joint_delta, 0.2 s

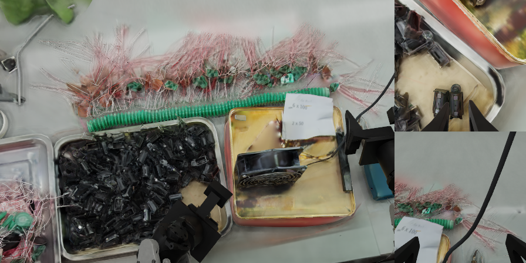R joints 31 -5 -4 126 -5 -27 -1, 441 -265 171, 92 -3 -38, -3 -100 1, 90. L joints -29 -1 -9 -121 -60 41 66, 322 73 40, 30 -36 -88, -77 -64 0, 20. Camera 169 112 1022, 33 -6 -94, -17 -98 0

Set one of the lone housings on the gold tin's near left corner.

R498500500502500497500499 L500495502512506491489499
